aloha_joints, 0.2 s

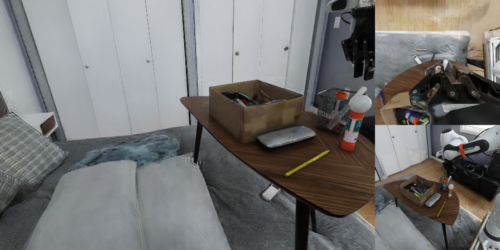R joints 16 -18 -26 -127 -21 112 -81, 461 -153 165, -3 -20 -98, -99 15 0, 28. Camera 35 478 319, 87 -26 -42, -31 -95 -5
[0.273, -0.308, -0.449, -2.215, -0.368, 1.960, -1.421, 0.32]

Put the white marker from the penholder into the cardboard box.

[0.273, -0.280, -0.488, -2.255, -0.375, 2.034, -1.471, 0.32]
